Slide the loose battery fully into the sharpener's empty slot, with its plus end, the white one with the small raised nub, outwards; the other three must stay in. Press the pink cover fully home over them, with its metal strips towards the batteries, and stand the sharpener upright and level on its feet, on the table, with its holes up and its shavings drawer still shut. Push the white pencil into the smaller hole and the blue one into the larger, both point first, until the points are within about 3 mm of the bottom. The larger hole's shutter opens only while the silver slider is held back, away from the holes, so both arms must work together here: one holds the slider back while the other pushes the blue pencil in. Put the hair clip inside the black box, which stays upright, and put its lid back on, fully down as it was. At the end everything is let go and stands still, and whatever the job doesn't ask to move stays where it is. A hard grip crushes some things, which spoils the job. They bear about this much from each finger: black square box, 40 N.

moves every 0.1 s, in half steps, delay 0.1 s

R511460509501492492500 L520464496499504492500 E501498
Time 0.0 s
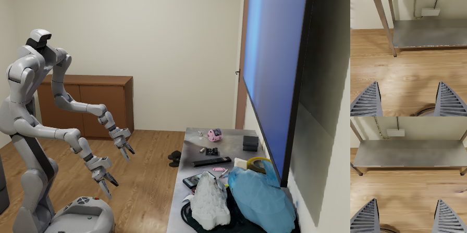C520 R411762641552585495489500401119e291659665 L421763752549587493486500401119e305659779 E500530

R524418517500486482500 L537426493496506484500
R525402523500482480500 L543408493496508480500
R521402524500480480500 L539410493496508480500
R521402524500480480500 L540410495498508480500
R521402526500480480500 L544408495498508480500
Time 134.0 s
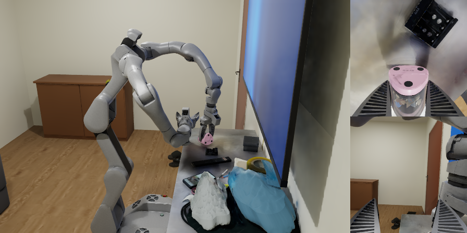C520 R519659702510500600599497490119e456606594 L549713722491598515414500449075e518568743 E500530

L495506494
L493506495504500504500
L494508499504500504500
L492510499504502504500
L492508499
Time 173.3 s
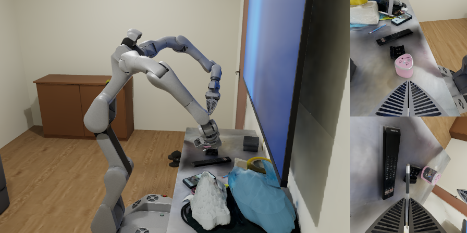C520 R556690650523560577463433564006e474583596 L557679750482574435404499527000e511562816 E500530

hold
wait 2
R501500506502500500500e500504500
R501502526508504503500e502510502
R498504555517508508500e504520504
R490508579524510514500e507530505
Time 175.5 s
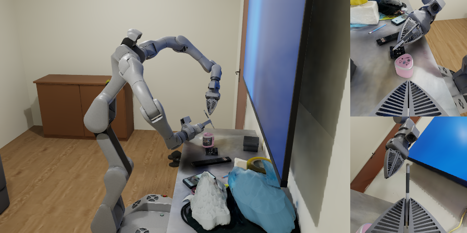C520 R555679719570493571557445439006e461629608 L557679750482574435404499527000e511562816 E500530

R491520495545524544500e448542520
R491522491540522538500e452536517
R491522489534518533500e455528513
R491518489527514527500e463520510
R491514489520512520500e473514507
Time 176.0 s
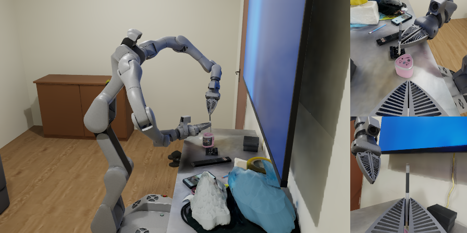C520 R555683716584498554553489416006e450638612 L557679750482574435404499527000e511562816 E500530

R493508493513508511500e483510506
R500502496506504503500e492506503
R502496498
R504494498
R504494498
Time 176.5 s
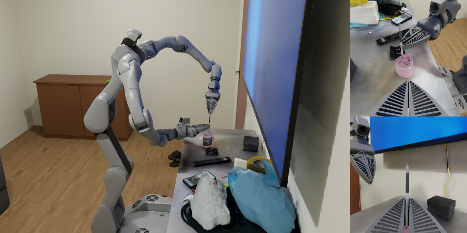C520 R554685716586501550550499414006e446640613 L557679750482574435404499527000e511562816 E500530

R504494498
R502496498
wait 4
R500502500
R500504500
R500506500
R500508498
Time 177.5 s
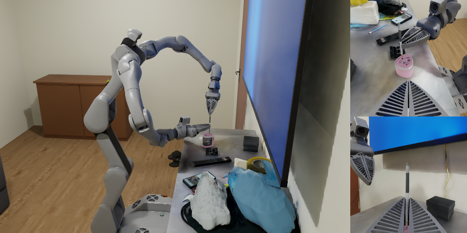C520 R554685715587500550550500413006e446640613 L557679750482574435404499527000e511562816 E500530

R500508498
R500508500
R498506502
R498506502
R498506502
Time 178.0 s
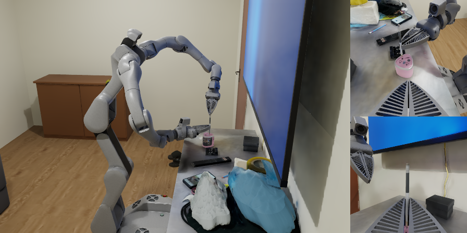C520 R554687715587500549549500413006e446641613 L557679750482574435404499527000e511562816 E500530

R498506502
R498506502
R498506502
R498506504e488506505
R498506504e488508505
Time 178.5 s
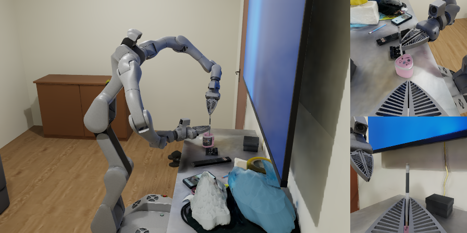C520 R555687714587500549549500413006e446642614 L557679750482574435404499527000e511562816 E500530

R494514505
R496514502
R498510502
R498508502
R498506504
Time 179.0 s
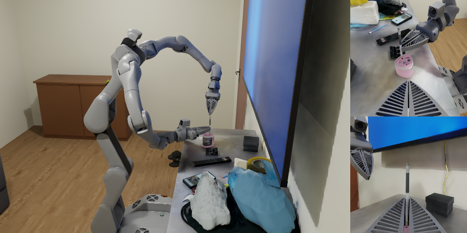C520 R554689714587500549549500413006e444643615 L557679750482574435404499527000e511562816 E500530

R498506504
R498508502
R498508502
R498506502
R498506502
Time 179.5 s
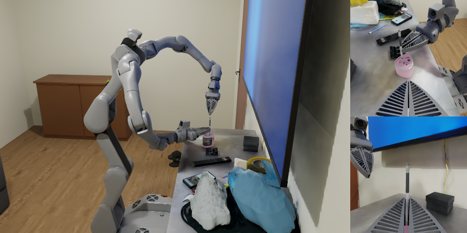C520 R554691715587500549549500413006e444643616 L557679750482574435404499527000e511562816 E500530

R498508502
R498508502
R498506502
R500506502
R500508502
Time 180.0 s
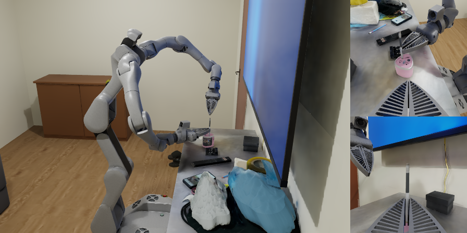C520 R554692715587500549549500413006e444644617 L557679750482574435404499527000e511562816 E500530

R498508502
R498508502
R500506502
R500506502
R498506502
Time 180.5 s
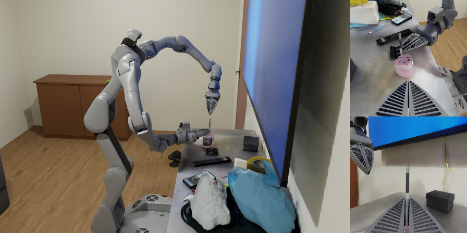C520 R554693715587500549549500413006e444645618 L557679750482574435404499527000e511562816 E500530

R498508502
R498508502
R498508502
R498508502
R500506502
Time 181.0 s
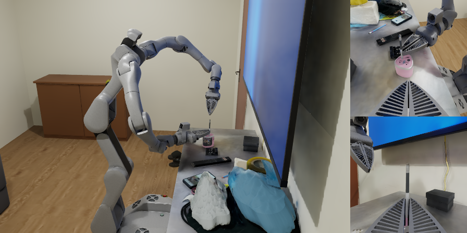C520 R554695715587500549549500413006e444645619 L557679750482574435404499527000e511562816 E500530

R500506502
R500508502
R498508502
R498508502
R500508502
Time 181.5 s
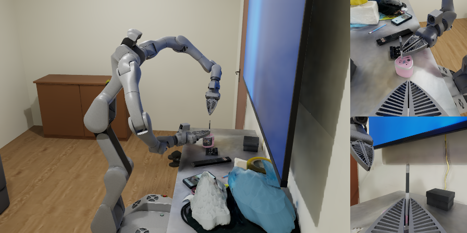C520 R554696715587500550550500413006e444646620 L557679750482574435404499527000e511562816 E500530

R500508502
R500508502
R498508502
R498508500
R498510500
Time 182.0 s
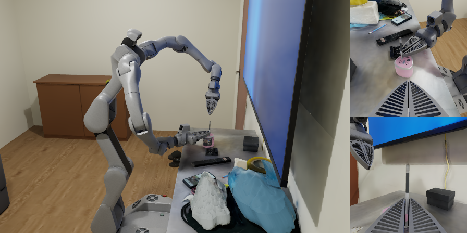C520 R554697715587499549549500413006e444647621 L557679750482574435404499527000e511562816 E500530

R498512502
R498514502
R498512500
R500500500500500500500
hold
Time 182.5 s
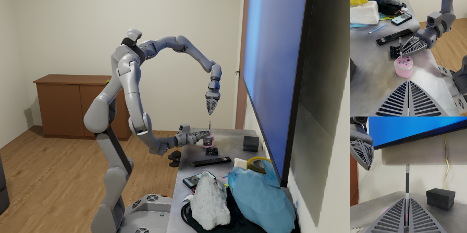C520 R554697715587498549549500413006e444647622 L557679750482574435404499527000e511562816 E500530

hold
hold
R500502500500500500515
R500502500500500500515
R500502500500500500511
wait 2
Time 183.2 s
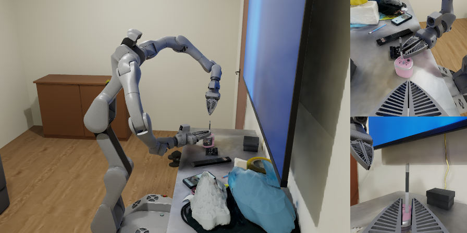C520 R554697715587499549549500413019e444647621 L557679750482574435404499527000e511562816 E500530

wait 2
R472468483
R444434468
R456446462489500513500
R483470468481498526500
R505472469477498531500
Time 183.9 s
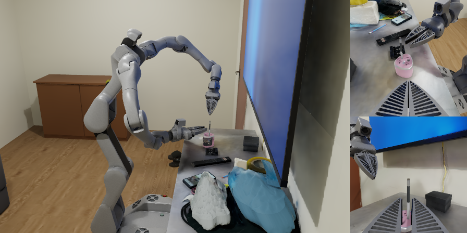C520 R547688711587505550550501413019e440637610 L557679750482574435404499527000e511562816 E500530

R507472471477498531500
R507472473477498531500
R507470473477496531500
R509468473477496531500
R513464472477498531500
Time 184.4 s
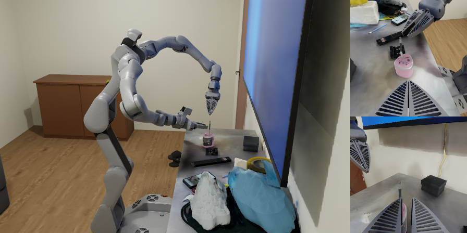C520 R548682705579538547551501414019e442617596 L557679750482574435404499527000e511562816 E500530

R512464477477496529500
R512460477477496529500
R513460474477496529500
R516458476477496527500
R518460476477496527500
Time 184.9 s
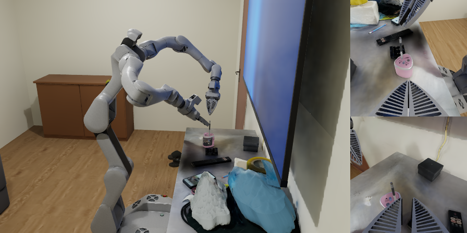C520 R549676699562568539552501414019e455606593 L557679750482574435404499527000e511562816 E500530

R518460478477496527500
R517470488485496514500
R516480498494496501500
R502496500
hold
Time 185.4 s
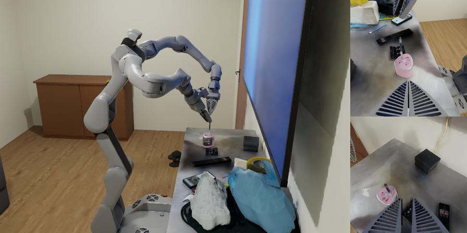C520 R551671695551580531553499415019e471599597 L557679750482574435404499527000e510562816 E500530

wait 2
R502502500e502500500
R514504501e504502502
R528508501500496498500e509502505
R544512499500494496500e511504507
R554518496500492498500e515506509
R559526492500492498500e519508512
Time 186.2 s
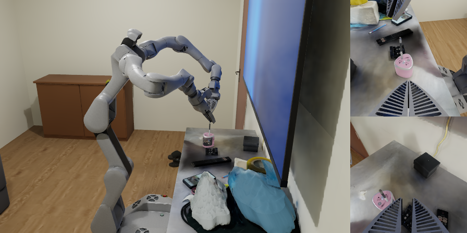C520 R558672696551579532556498417019e474600598 L557679750482574435404499527000e510562816 E500530

R567532485498492498500e524508516
R566544477494490501500e528510519
R567552469492490503500e531512523
R564560459490490505500e533512525
R557568446489490509500e533512527
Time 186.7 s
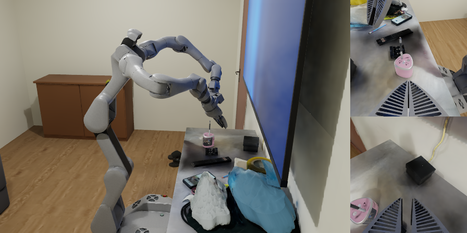C520 R576680690549580534563494422019e480602602 L557679750482574435404499527000e510562816 E500530

R550572435485492512500e533512529
R540576421483494514500e533512531
R527578413484494518500e532512533
R518576402482498522500e532512535
R505574397482502524500e532512537
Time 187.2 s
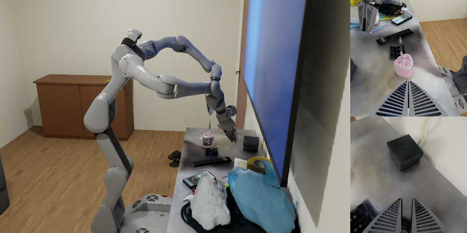C520 R588696671538589526569492428019e488604609 L557679750482574435404499527000e510562816 E500530

R493568394482504524500e528512535
R483558393483506526500e526512534
R473548396483508526500e526510536
R466540403485510526500e522510534
R463532411486512524500e519508530
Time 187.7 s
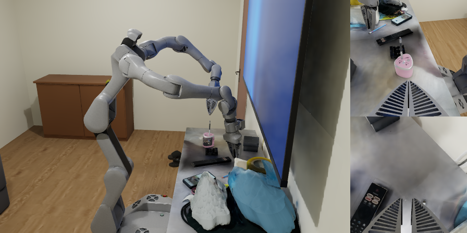C520 R586709645519597511567495426019e495606618 L557679750482574435404499527000e510562816 E500530

R460524422488514521500e517508528
R463516431490514519500e515506527
R464510443492512517500e512506523
R469508457493510515500e510506519
R477506470495508511500e507504513
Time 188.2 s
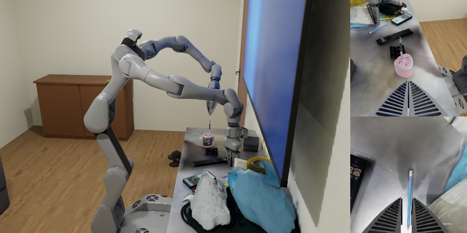C520 R577713628504600502558499419019e498608624 L557679750482574435404499527000e510562816 E500530

R484504482497504506500e503504508
R491504487e500502500
R497504492
R498504496
R500502496
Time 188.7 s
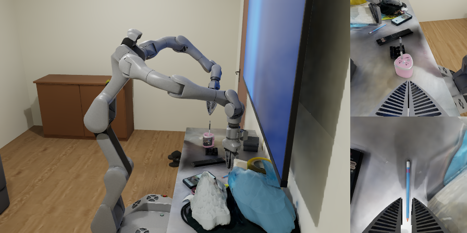C520 R575713625500600500556500417019e499608626 L557679750482574435404499527000e510562816 E500530

R500502496
hold
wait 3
R500506500
R502512500
R502516502
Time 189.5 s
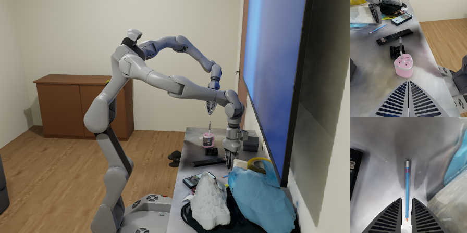C520 R575714624500600500556500417019e499608626 L557679750482574435404499527000e510562816 E500530

R500518502
R500518502
R500516500
R498510500
R498510500
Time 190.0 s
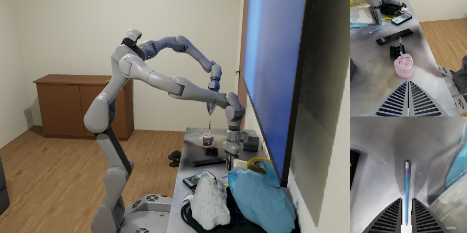C520 R575717625500600500556500417019e500610628 L557679750482574435404499527000e510562816 E500530

R500510500
R500512500
R498510500
R498510500e500496496
R500510500
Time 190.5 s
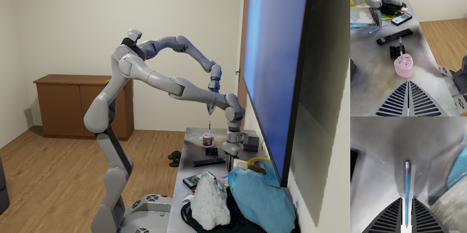C520 R575719625499600500556501417019e500611629 L557679750482574435404499527000e510562816 E500530

R508502501
R504502502
R500506502
R500508502
R500508502
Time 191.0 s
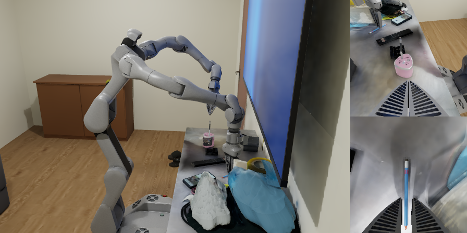C520 R575720624500600500556500417019e500610630 L557679750482574435404499527000e510562816 E500530

R498508502
R498510502
R498510502
R496508502
R496506502
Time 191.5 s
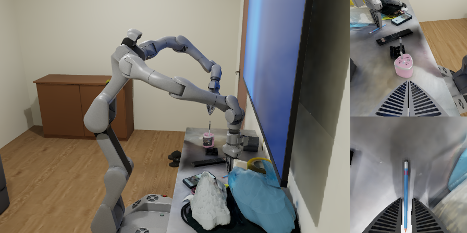C520 R576721624500600500556500417019e500611631 L557679750482574435404499527000e510562816 E500530

R498504502
R498504502
R498504502
hold
hold
hold
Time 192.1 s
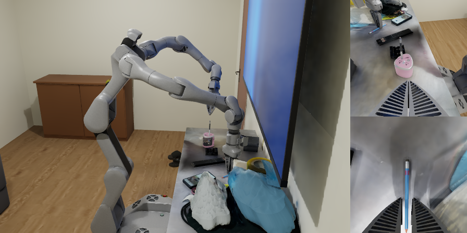C520 R576722625500600500556500417019e500611631 L557679750482574435404499527000e510562816 E500530

hold
R500500500
R500498500
R500500500500500500495
R500500500500500500495
R500500500500500500491
R500500500500500500493
R500500500500500500495
R500500500500500500495
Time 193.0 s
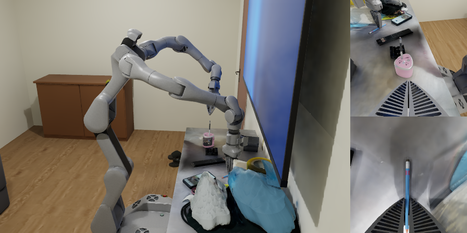C520 R575722625500600500556500417007e500611630 L557679750482574435404499527000e510562816 E500530

R500500500500500500495
R500500500500500500495
R500500500500500500505
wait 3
R499456506502500498500
R495412513
R501416510510502483500
R503446512517502470500
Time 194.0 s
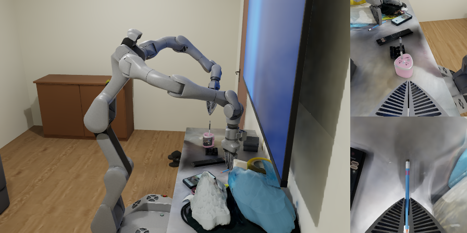C520 R575712628503600502557500418006e497607623 L557680751482574435404499527000e510562816 E500530

R484472500519504470500
R474480503519504472500
R479480510521502470500e389496419
R479480514521500470500e388488431
R491468511519502468500
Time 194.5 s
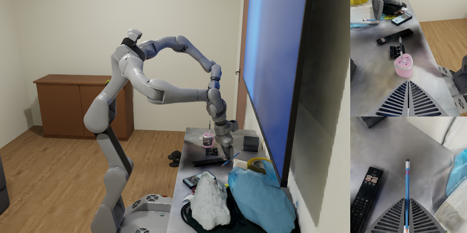C520 R575702633530593520556500417006e473607601 L557680751482574435404499527000e510562816 E500530

R492468517519502468500
R486472520521502470500
R488470519521502468500
R490468517521502468500
R488468521523502468500
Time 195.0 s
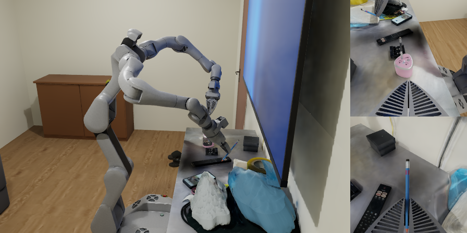C520 R574693639555576535555498416006e449604591 L557680751482574435404499527000e510562816 E500530

R486472522523502470500
R467486534527500467500e406542510
R450498539531500465500e401534510
R450486541534500458500e401538514
R448478542535500454500e404552522
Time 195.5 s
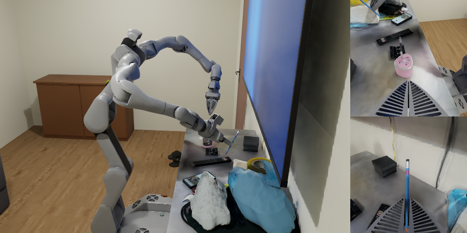C520 R577683643571556543554496416006e436607591 L557680751482574435404499527000e510562816 E500530

R448476540536502456500e409574534
R452496523525502473500e434556527
R465524508512502495500
R494506503
hold
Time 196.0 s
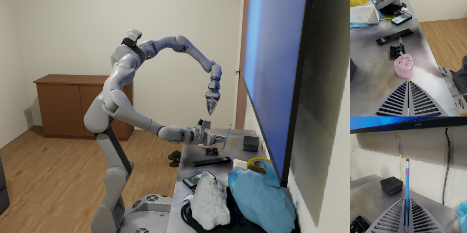C520 R570679648581531550553499415006e423617596 L557680750482574435404499527000e511562816 E500530

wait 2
R496502504e498502502
R492506517502498500500e493514507
R484510536506496497500e486532518
R476514555508494495500e479548528
R469518568509494493500e472560539
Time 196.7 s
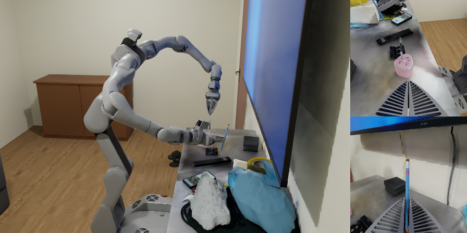C520 R568681653580529552555499416006e421621598 L557680750482574435404499527000e511562816 E500530

R466516580513494491500e465570552
R463512590515494488500e459576567
R460510595515496488500e454578579
R460508597513498489500e451574592
R462502598513500489500e451568604
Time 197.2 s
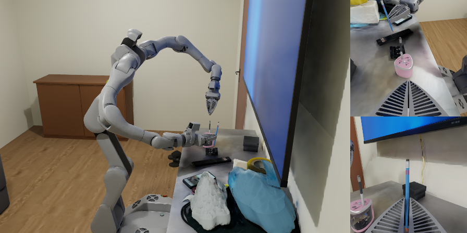C520 R558686675579517559560501420006e412638613 L557680750482574435404499527000e511562816 E500530

R464496598513502489500e452562616
R470492594513504489500e455552625
R475490589511506489500e459540629
R482488580507508491500e465528630
R487488572505508493500e471516630
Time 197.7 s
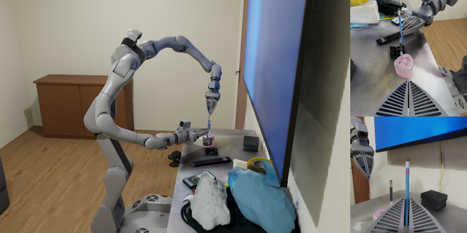C520 R549685699580505559559500420006e402650641 L557680750482574435404499527000e511562816 E500530

R493488565505508493500e479506623
R496490557506510495500e486498614
R501490546504510498500e489492602
R502492536502508500500e493488589
R505494526502508500500e497488571
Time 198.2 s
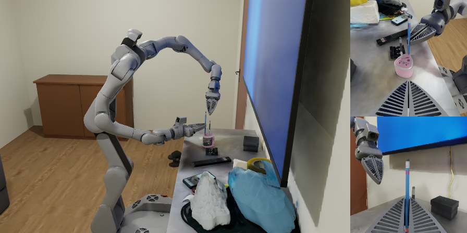C520 R547683715584500555555499416006e397652668 L557680750482574435404499527000e511562816 E500530

R506496515502506500500e499488552
R503498508e501492530
Re499496512
R502502496
R502502496
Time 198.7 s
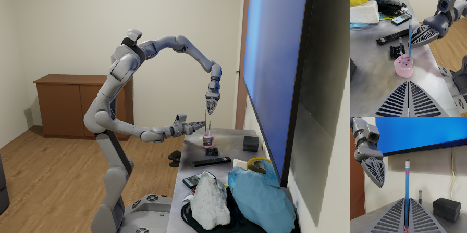C520 R548682719585500552552500415006e397650678 L557680750482574435404499527000e511562816 E500530

R502502496
R500502496
hold
hold
hold
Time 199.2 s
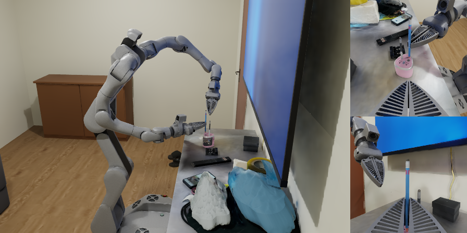C520 R548682719585500552552500415006e397650678 L557680750482574435404499527000e512563814 E500530

hold
L503524468502504500500e518510478
L496574384504514500500e553538428
L468616304502522500500e575570386
L439610317500522504500e560572393
L449564409501514506500e528544443
L480524478
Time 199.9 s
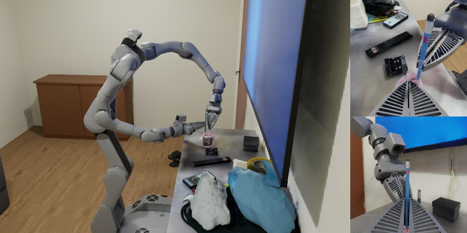C520 R548683719585500552552500415006e397650678 L553695719475574438407500538000e521572799 E500530

L498508500
hold
hold
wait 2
L500504502
L500506502
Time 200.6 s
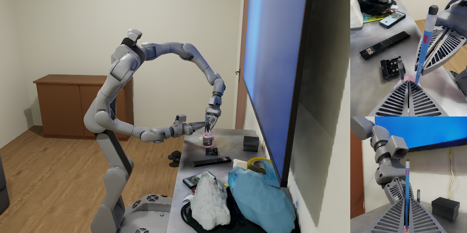C520 R548683718585500552552500415006e397650678 L552697718474574438408500539000e522574797 E500530

L500506502500498500500
L500504500
L498506502
L498506502
L498506502
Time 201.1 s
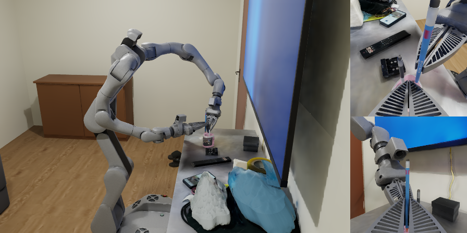C520 R548683718585500552552500415006e397650678 L552699718474574438408500539000e522574797 E500530

L500506502
L500506502
L500506500
L500506500
L500506500
